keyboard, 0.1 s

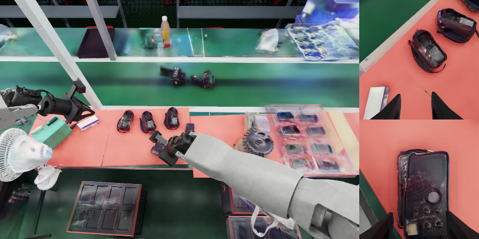R -57 727 285, -38 90 22, 50 0 86, 53. L -358 579 405, 43 81 41, 69 0 -72, 31. Camera 766, 0 85 53, 100 0 0

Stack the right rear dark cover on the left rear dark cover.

R> a1 r7 s2 z4
